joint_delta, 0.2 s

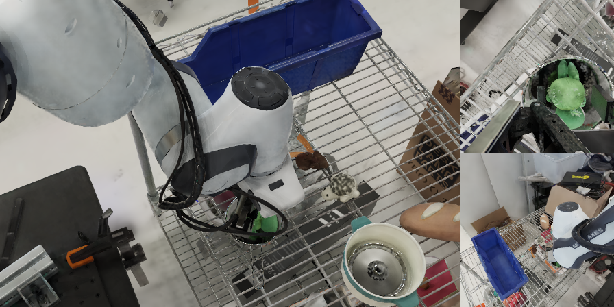R joints 19 37 -6 -120 9 156 46, 558 116 32, 0 0 -100, 65 76 0, 54. Camera 365 -259 904, 20 49 -85, 92 -39 0

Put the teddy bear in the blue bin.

R525465474506497442548500
